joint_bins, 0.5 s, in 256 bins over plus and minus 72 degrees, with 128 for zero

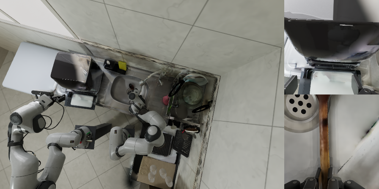R joints 93 -66 -124 -137 -105 127 19, 416 -341 38, 6 -12 -99, 49 -86 13, 14. L joints 3 -64 6 -159 3 125 8, 355 258 553, 51 0 -86, -4 -100 -2, 89. Camera 252 -401 1514, 15 1 -99, 6 -100 0

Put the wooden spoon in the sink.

128 129 128 128 128 128 128 0 128 128 128 128 128 128 128 254
